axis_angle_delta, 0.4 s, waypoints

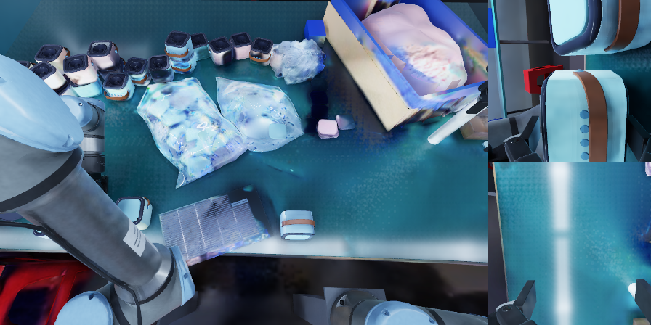R 379 -479 333, 0 0 -100, 100 0 0, 88. L 256 452 67, -88 0 -47, 47 0 -88, 77. Camera 78 -3 766, 45 2 -89, 3 -100 -1

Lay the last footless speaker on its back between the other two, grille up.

right position: 0.0 0.0 0.1; rotation: -0.17 -0.90 -0.40 0.1
left position: 2.0 0.1 0.5; rotation: -0.08 -0.99 -0.13 0.1; gripper: 8.8
